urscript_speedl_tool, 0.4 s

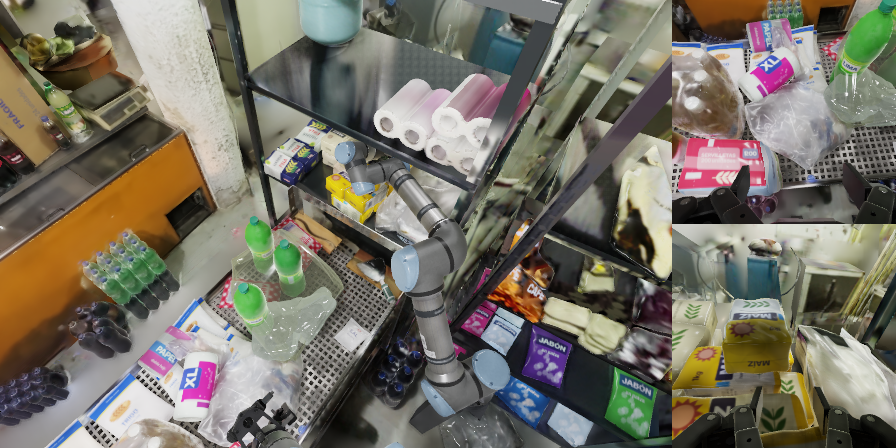R 227 975 1101, 65 47 60, 71 -8 -70, 51. L -174 923 98, -38 87 32, 66 1 76, 87. Camera 1341, 0 81 59, 100 0 0

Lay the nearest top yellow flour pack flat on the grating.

speedl(in_tool([-0.016, -0.011, -0.029, 0.06, -0.01, -0.04]), a=5) # right
rq_move(108) # right
speedl(in_tool([0.000, 0.000, 0.000, 0.00, 0.00, 0.00]), a=5) # left
rq_move(0) # left
